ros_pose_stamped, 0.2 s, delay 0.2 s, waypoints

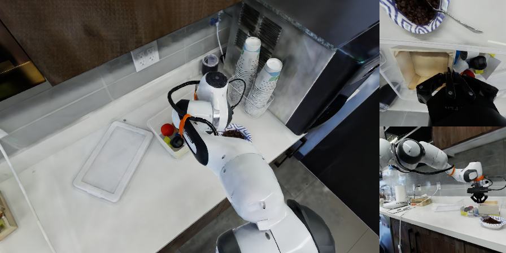R 771 -289 81, 25 3 -97, -12 99 0, 5. Camera 360 50 911, 41 -32 -85, -60 -80 0
pose: {position: {x: 0.7709, y: -0.2890, z: 0.0809}, orientation: {x: -0.058, y: 0.990, z: 0.007, w: 0.126}}
gripper: {position: 0.0049}

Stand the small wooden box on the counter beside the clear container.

pose: {position: {x: 0.7769, y: -0.2811, z: 0.1609}, orientation: {x: -0.059, y: 0.990, z: 0.007, w: 0.126}}
gripper: {position: 0.0000}
